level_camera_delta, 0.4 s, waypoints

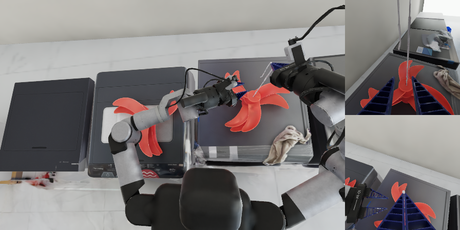R 250 696 351, -31 60 74, 92 0 38, 3. L 179 854 333, 88 31 34, 36 0 -93, 34. Camera 1162, -15 96 25, 99 15 0

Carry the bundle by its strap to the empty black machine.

R485497505502500500497 L500500500500500500499
